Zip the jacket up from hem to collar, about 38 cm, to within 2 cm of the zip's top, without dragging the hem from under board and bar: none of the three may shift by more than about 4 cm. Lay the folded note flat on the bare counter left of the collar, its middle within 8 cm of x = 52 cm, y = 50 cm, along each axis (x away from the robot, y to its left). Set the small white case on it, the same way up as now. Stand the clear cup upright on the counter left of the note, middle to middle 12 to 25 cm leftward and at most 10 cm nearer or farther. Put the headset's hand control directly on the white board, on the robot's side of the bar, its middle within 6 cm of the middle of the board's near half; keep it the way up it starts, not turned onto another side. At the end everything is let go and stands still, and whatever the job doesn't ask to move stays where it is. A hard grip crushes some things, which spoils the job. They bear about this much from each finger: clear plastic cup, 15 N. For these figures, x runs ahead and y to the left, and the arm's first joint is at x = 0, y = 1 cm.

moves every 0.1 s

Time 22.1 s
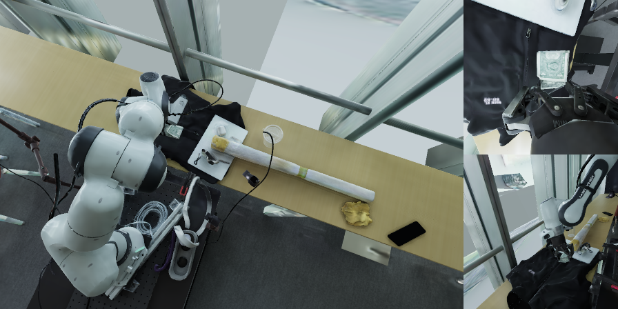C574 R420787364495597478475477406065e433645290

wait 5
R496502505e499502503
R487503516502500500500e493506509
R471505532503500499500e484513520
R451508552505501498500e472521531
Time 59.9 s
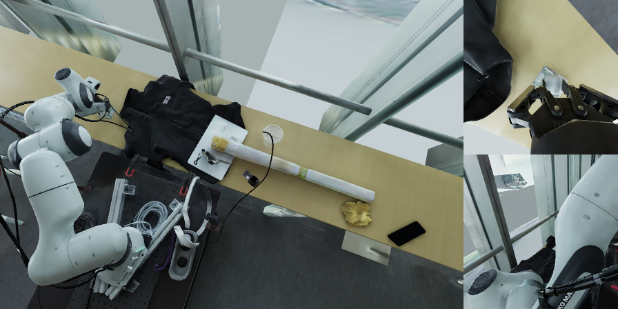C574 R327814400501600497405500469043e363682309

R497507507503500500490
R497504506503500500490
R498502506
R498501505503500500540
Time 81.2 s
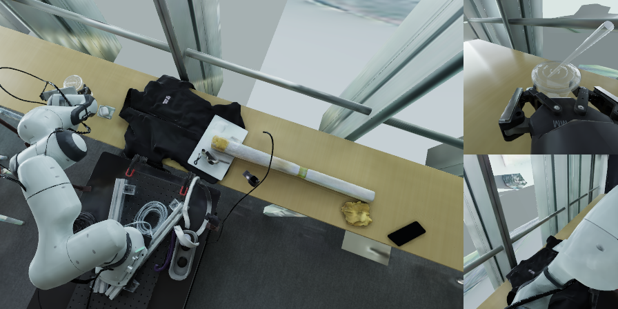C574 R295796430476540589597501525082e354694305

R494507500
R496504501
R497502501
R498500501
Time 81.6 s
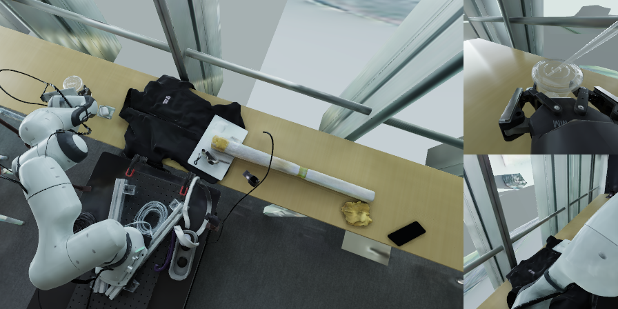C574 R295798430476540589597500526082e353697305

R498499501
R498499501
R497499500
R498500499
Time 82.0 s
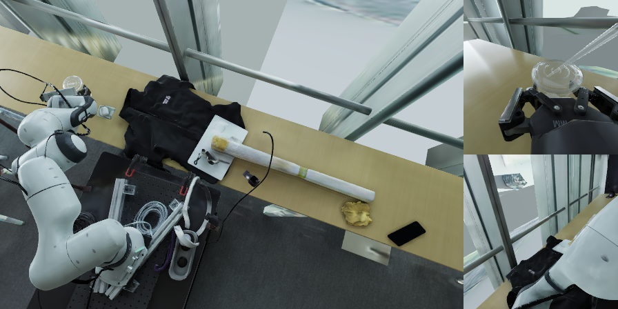C574 R294797430477539589597500525082e353697304

hold
hold
R502500501
R502500501
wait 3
R501500501500500500506
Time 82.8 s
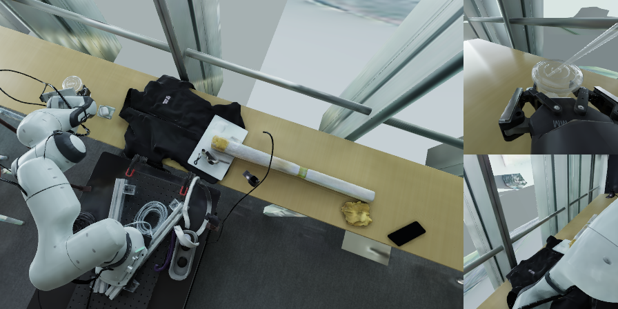C574 R294797430477539589597500525083e352697304

R501500501500500500506
R501500501500500500505
hold
hold
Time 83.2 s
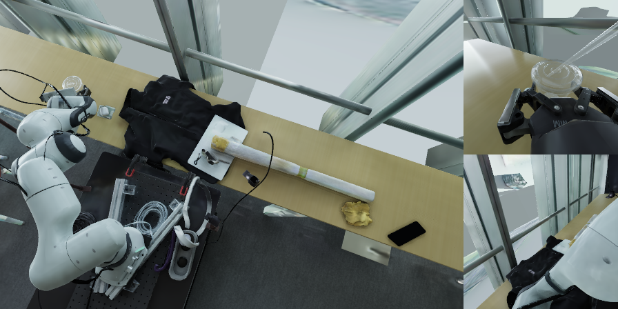C574 R294797430477539589597500525088e352697304

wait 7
R501497493
R503494487
R505491480
R507487475
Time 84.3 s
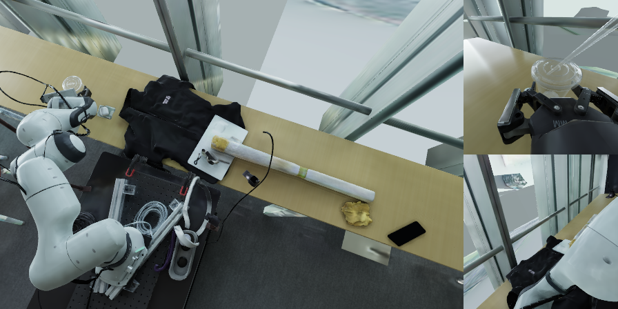C574 R295798429477539589597499525088e352695304

R507483471
R507480469
R509479468e482445486
R511478468e482447484
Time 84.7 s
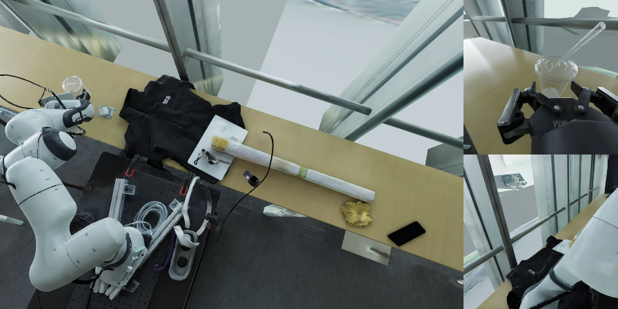C574 R295796423477540589597499526088e349686303

R517473471
R521468474
R533454479
R542443483
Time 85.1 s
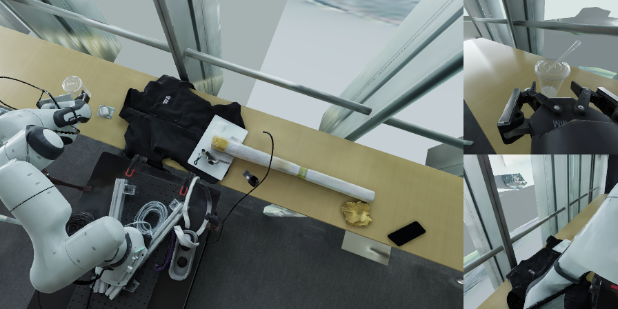C574 R298790418476539589596498527088e347676300

R537451485
R528463485
R517478485
R511488486
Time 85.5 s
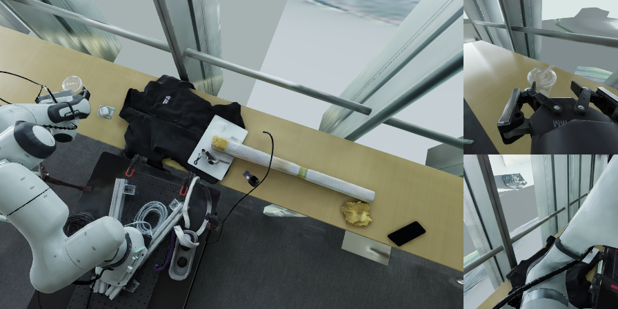C574 R304781418477540589597498526088e349666299

R508492488
R506492490
R506494490
R507497491
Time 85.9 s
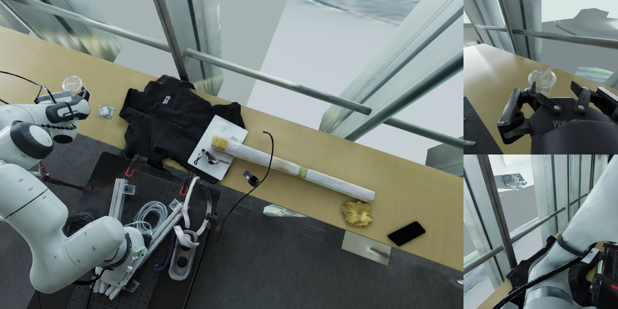C574 R305779416476538589597500526088e349663298

R507501493
R506503496
R503504498
R501503500
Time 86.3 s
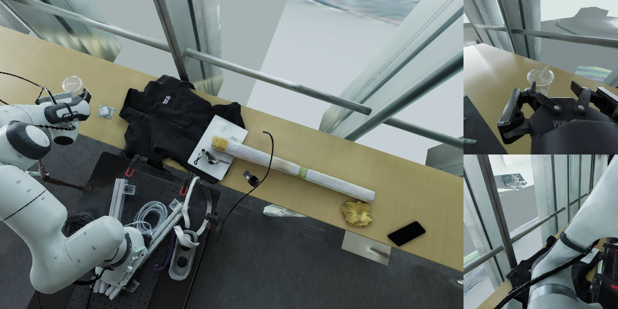C574 R307779414477539589597500525088e349661297

R499502501
R498501502
R498501502
R499501502
R499501502
R499501502
R499501502
R499501502
R499501502
R499501502
R499502502
R499502501
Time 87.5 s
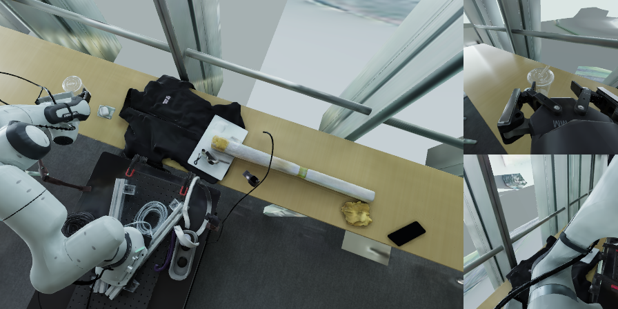C574 R306779415477539589597500525088e349661297

R500503501
R500503501
R500503501
hold
hold
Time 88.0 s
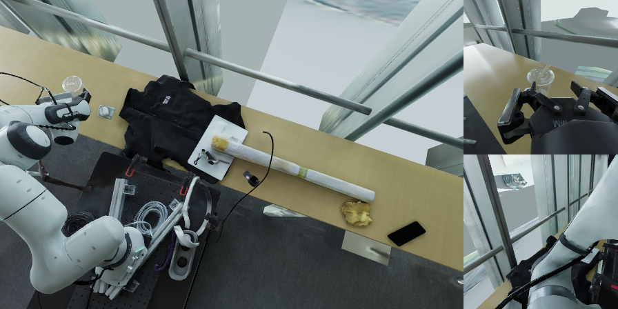C574 R306779415477539589597500525088e349662297

hold
hold
hold
hold
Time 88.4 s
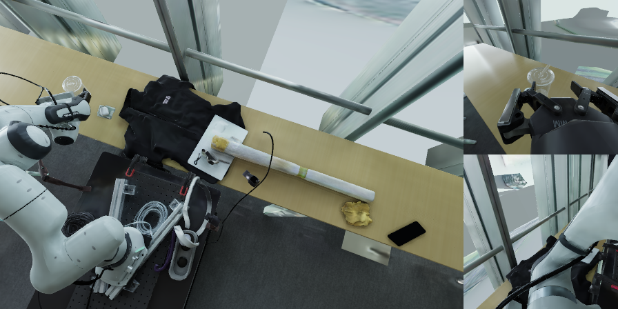C574 R306779415477539589597500525088e348662297

done
